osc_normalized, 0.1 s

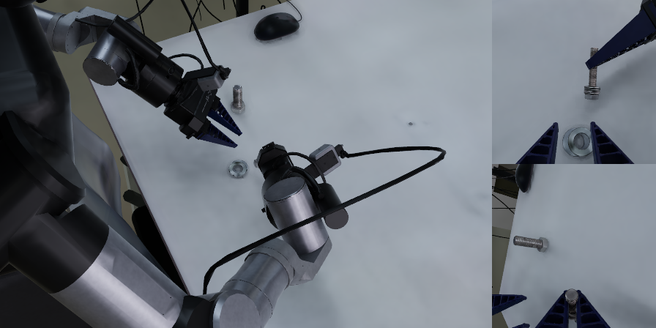R 430 15 78, 35 79 -50, 22 -59 -78, 9. L 383 89 90, 61 -56 -57, -66 -75 4, 31. Camera 53 -634 1038, 27 55 -79, 90 -44 0

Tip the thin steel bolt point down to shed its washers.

[-0.025, -0.044, 0.001, 0.059, 0.089, -0.050, 1.00, -0.016, -0.050, -0.001, -0.011, -0.005, -0.041, 0.42]
